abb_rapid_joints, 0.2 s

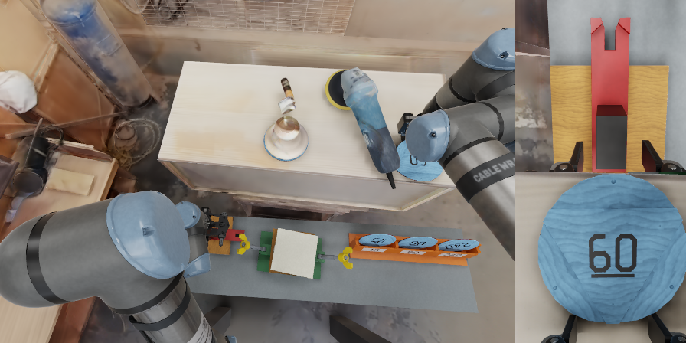R joints -73 -106 -88 -75 87 -162, 615 -298 1115, 2 -4 -100, 4 100 -4, 66. L joints -72 -126 -142 -1 90 -253, 385 310 755, 0 0 -100, -100 0 0, 55. Camera 252 84 1770, 35 5 -94, 6 -100 -3
T_ROB_R: MoveAbsJ [-73.3,-105.9,-88.5,-75.2,87.2,-161.5], vmax, fine, tool0;
T_ROB_R: g_MoveTo 65.8;
T_ROB_L: MoveAbsJ [-72.5,-126.3,-142.3,-1.3,89.9,-252.7], vmax, fine, tool0;
T_ROB_L: g_MoveTo 54.6;

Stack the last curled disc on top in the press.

T_ROB_R: MoveAbsJ [-73.4,-102.8,-92.3,-74.3,87.2,-161.7], vmax, fine, tool0;
T_ROB_L: g_MoveTo 55.1;
